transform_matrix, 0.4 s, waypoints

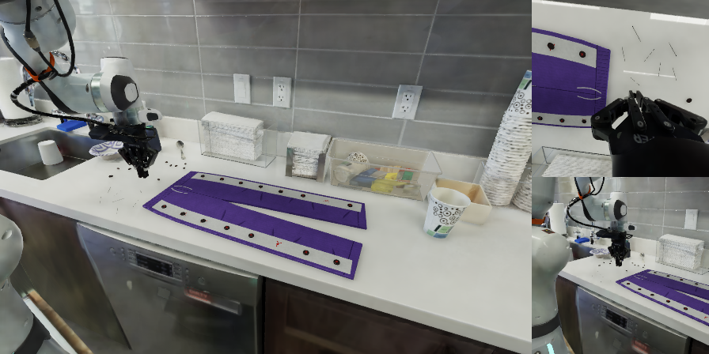R 464 289 57, -2 -4 -100, -31 95 -3, 13. Camera 28 -467 481, 74 47 -49, 55 -84 1
matrix: -0.952 -0.306 -0.020 0.464 -0.305 0.951 -0.041 0.289 0.032 -0.033 -0.999 0.057; gripper: 0.013

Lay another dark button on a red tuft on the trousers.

matrix: -0.959 -0.283 0.002 0.469 -0.283 0.959 -0.002 0.120 -0.001 -0.002 -1.000 0.069; gripper: 0.000
